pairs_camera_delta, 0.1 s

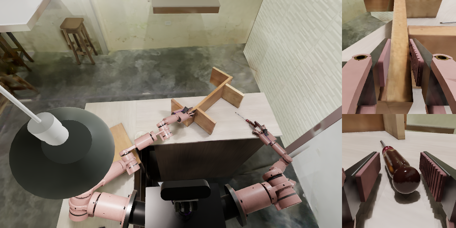R 634 77 1421, -44 -67 59, 89 -38 23, 44. L 154 -28 1303, 64 -26 72, 69 60 -40, 21. Camera 1260, -1 -54 -84

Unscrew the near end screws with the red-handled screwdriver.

R: position x=+0 y=+0 z=+0 rotation rx=-0.1 ry=-0.1 rz=+0.0 grip=-7 | L: grip=-21
